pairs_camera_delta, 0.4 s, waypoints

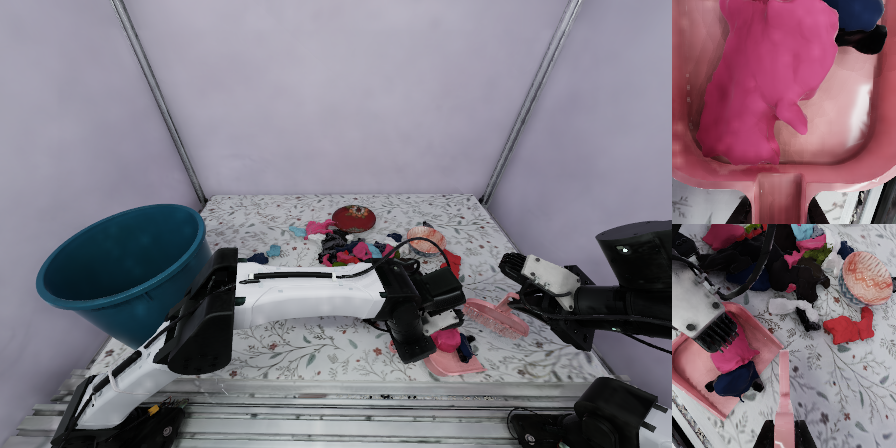R 316 136 427, -33 23 92, 58 -71 39, 8. L 161 256 522, 32 68 66, 23 62 -75, 25. Camera 579, -1 -77 -64

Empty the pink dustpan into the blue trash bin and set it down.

R: position x=-2 y=+15 z=+23 rotation rx=+1.4 ry=+0.6 rz=+1.7 grip=-8 | L: position x=+0 y=-1 z=-1 rotation rx=+0.1 ry=-0.7 rz=+0.2 grip=-25
